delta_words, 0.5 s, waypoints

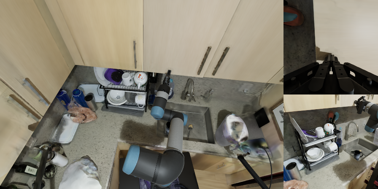R 177 685 684, 31 -22 92, -8 -97 -21, 1. Camera 1300, 0 80 60, 100 0 0

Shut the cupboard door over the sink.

R right 3 near 1 tipaway 0 close 1
